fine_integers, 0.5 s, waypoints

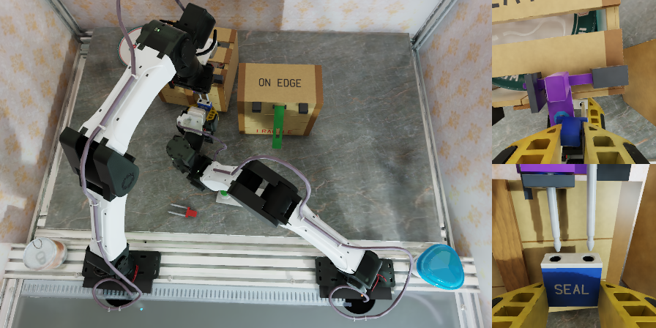R 436 111 66, 97 -25 0, -25 -97 0, 38. L 445 111 177, 28 -4 -96, -25 -97 -3, 16. Camera 10 -29 844, 32 2 -95, 3 -100 -1
43628,11105,6564,20947,-2678,20862,3752,44516,11068,17666,30800,-3923,4528,1586

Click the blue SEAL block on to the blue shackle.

44125,11105,6481,21019,-2622,21030,0,44695,11246,18754,30426,-3397,4851,0
